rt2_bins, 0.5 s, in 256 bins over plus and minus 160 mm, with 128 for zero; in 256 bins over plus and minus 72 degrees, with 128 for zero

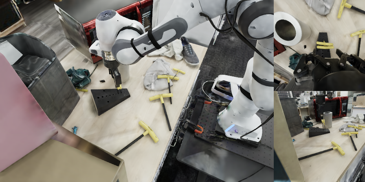R 603 160 140, 1 -1 -100, -75 67 -1, 84. Camera 246 659 824, 26 -56 -79, -90 -43 0

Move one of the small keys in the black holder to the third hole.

0 128 128 119 128 128 128 0
